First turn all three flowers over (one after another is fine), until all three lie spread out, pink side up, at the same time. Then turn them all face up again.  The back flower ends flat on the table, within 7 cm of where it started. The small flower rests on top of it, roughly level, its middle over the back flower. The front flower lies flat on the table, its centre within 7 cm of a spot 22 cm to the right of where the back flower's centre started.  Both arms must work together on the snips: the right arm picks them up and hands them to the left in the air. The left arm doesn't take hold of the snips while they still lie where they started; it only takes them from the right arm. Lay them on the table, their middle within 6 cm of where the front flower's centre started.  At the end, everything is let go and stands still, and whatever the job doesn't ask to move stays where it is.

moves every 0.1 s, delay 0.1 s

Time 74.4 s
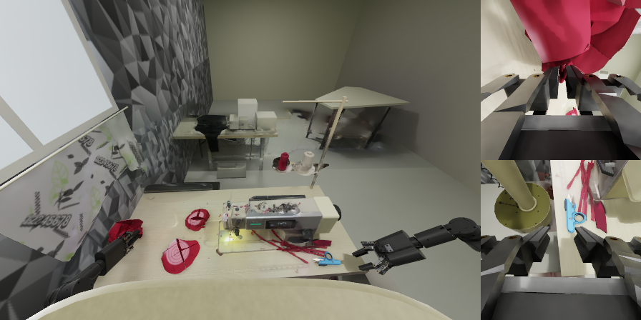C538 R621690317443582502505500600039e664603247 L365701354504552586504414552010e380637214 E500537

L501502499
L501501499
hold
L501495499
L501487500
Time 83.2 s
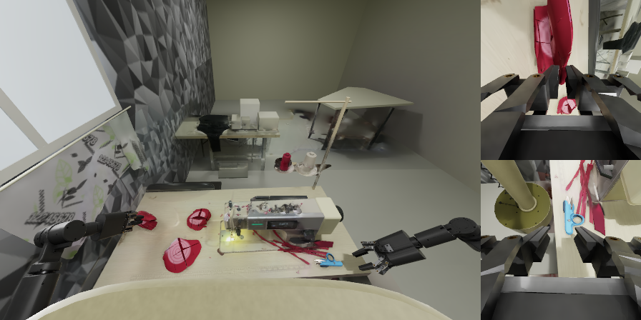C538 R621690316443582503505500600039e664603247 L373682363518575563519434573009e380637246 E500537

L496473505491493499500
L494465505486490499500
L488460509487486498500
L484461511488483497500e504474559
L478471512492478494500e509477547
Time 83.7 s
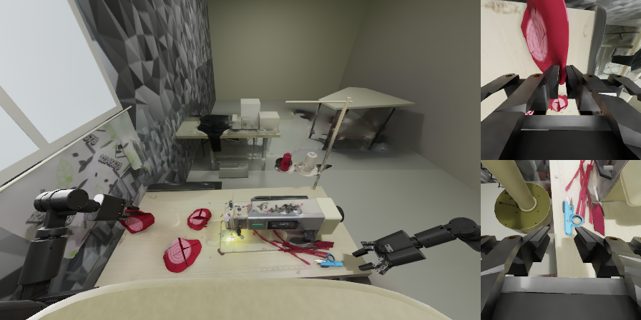C538 R621690316443582503505500600039e664603246 L370667365510587549502451587009e379631266 E500537

L472476515496472491500
L469483515498469490500
L467484516500468490500
L466489513501471491500
L466492512502473493500
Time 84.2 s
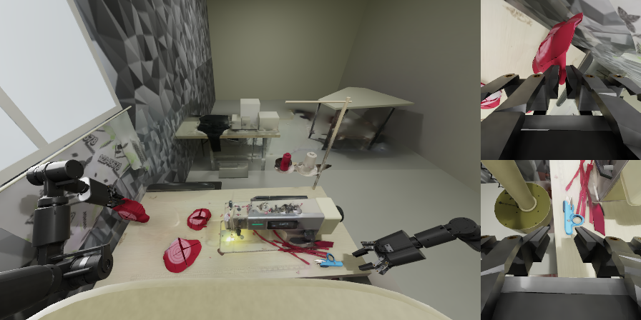C538 R621690316443582503505500600039e664603247 L353656372499589546448461576009e382621283 E500537

L468496511503475494500
L468498510504477495500
L468500508504477496500
L468500508504477496500
L474500507503483497500
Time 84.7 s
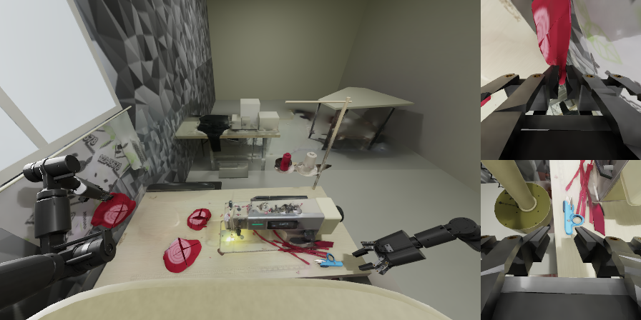C538 R621690316443582503505500600039e664603247 L336655378486587548416464540009e383617288 E500537

L481499505502488498500
L490500502501493499500
L497500501
hold
hold
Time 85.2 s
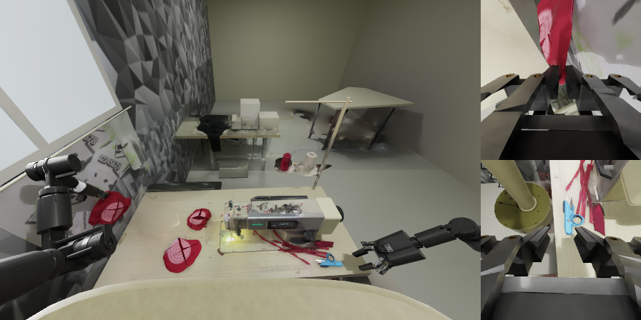C538 R621690316443582503505500600039e664603247 L329656380481586548410466526009e384615290 E500537

hold
hold
hold
hold
hold
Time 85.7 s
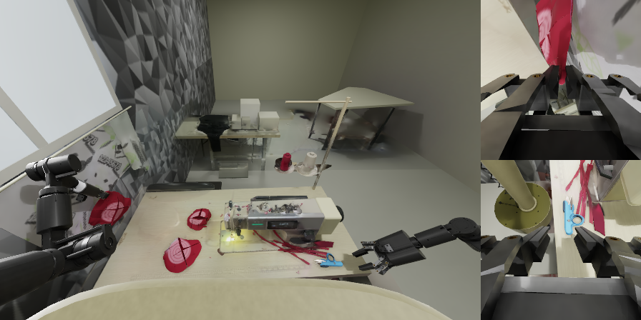C538 R621690316443582503505500600039e664603247 L329656380481586548410466526009e384615290 E500537

hold
hold
hold
hold
hold
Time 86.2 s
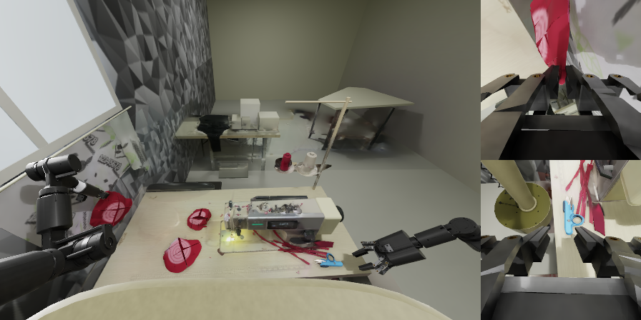C538 R621690316443582503505500600039e664603247 L329656380481586547410466526009e384615290 E500537

hold
hold
hold
hold
hold
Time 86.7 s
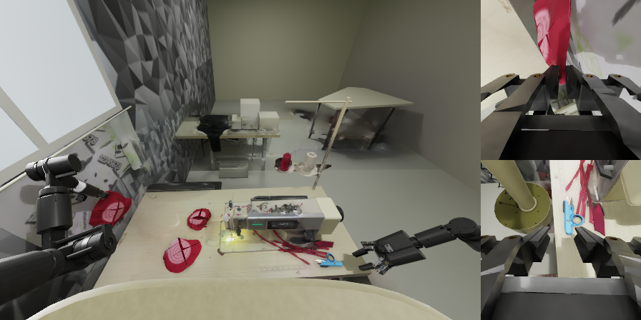C538 R621690316443582503505500600039e664603247 L329656380481586547410466526009e384615290 E500537

hold
hold
hold
hold
hold
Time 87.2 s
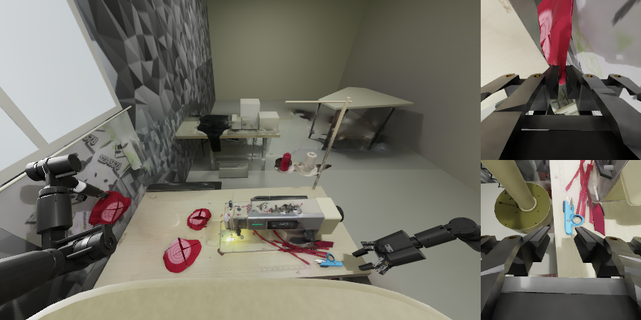C538 R621690316443582503505500600039e664603247 L329656380481586547410466526009e384615290 E500537

hold
hold
hold
hold
hold
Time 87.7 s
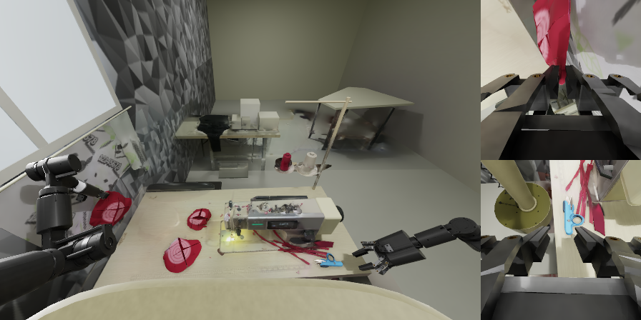C538 R621690316443582503505500600039e664603247 L329656380481586547410466526009e384615290 E500537

hold
hold
hold
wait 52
L500507500
L499514500500499500500
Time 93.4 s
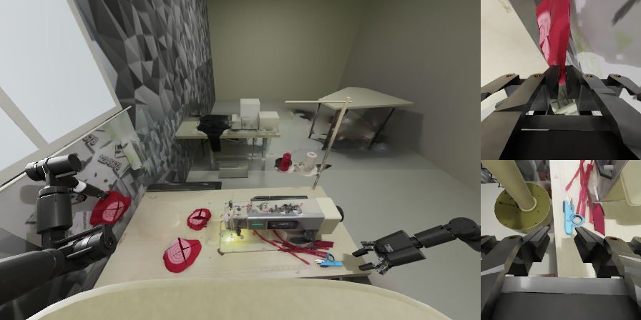C538 R621690316443582503505500600039e664603247 L329656380481586548410466526009e384615290 E500537

L498522499500497500500
L498526499
L499528499499497500500
L498528499499497500500
L503525499500498501500
